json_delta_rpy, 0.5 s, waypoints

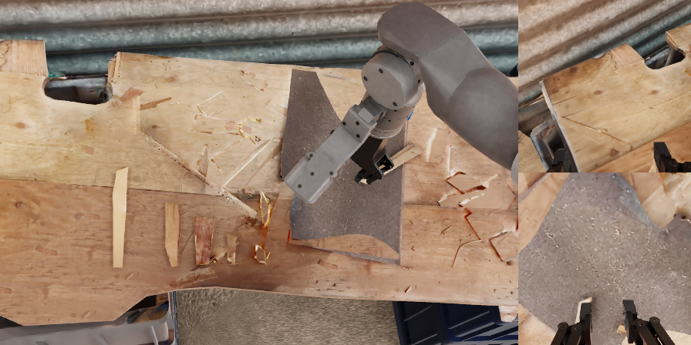R 492 -221 47, -2 -1 -100, 72 69 -2, 26. L 467 411 197, 74 -36 -57, -43 -90 1, 72. Camera 150 -2 845, 38 -10 -92, -4 -99 10

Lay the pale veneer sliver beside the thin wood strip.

{"right": {"position": {"x": 26.8, "y": -62.2, "z": -14.1}, "rotation": {"roll": -0.5, "pitch": -0.2, "yaw": -13.7}}}
